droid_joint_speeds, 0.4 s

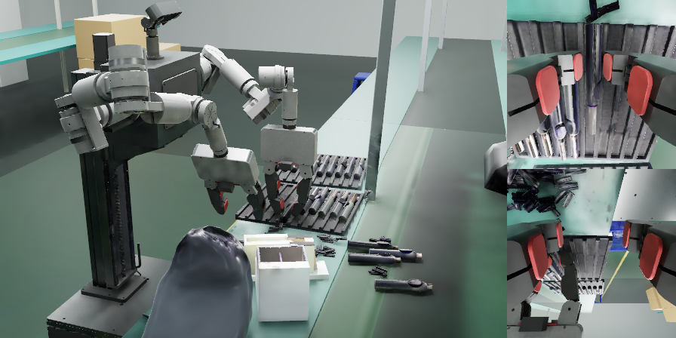R joints 19 63 -17 -115 -71 -43 -10, 316 -63 83, -1 55 -84, -100 0 1, 106. L joints -150 -112 149 -67 -44 112 17, 425 87 35, 0 -1 -100, -100 3 0, 44. Camera 935 -1681 852, -32 88 -34, 94 34 0

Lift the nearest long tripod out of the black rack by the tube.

[0.00, 0.00, 0.00, 0.00, 0.00, 0.00, 0.00, 0.00, 0.02, 0.01, 0.01, -0.01, 0.01, -0.01, 0.01, 0.62]
